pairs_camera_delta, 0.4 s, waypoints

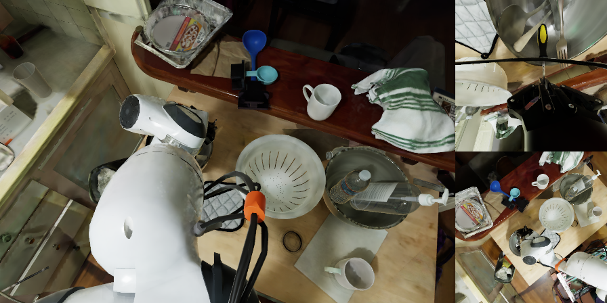R -50 -76 844, 43 1 90, -52 -81 26, 7. Camera 897, 0 -43 -90

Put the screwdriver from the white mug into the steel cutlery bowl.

position x=-3 y=+5 z=+17 rotation rx=+0.3 ry=+0.1 rz=+0.1 grip=-7
